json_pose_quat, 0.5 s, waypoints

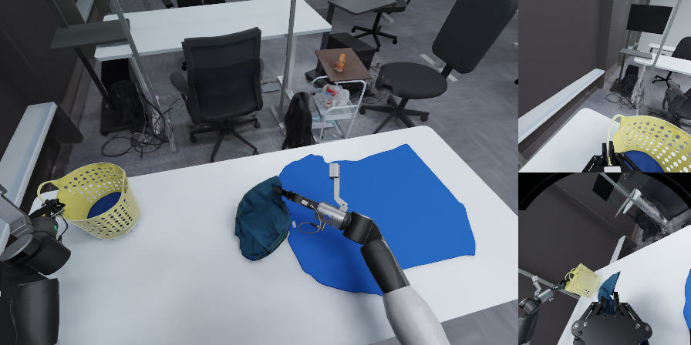R 547 -174 144, 70 71 -8, 33 -42 -85, 13. L 614 478 195, 81 40 -43, 49 -87 12, 3. Camera 137 -19 794, 60 -14 -79, -23 -97 0
{"right": {"position": [0.547, -0.174, 0.144], "rotation": [0.532, -0.731, 0.081, -0.419], "gripper": 0.013}, "left": {"position": [0.614, 0.478, 0.195], "rotation": [0.088, -0.810, -0.244, -0.526], "gripper": 0.003}}

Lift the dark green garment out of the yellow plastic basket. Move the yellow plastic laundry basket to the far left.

{"right": {"position": [0.547, -0.175, 0.143], "rotation": [0.528, -0.735, 0.079, -0.419], "gripper": 0.053}, "left": {"gripper": 0.040}}
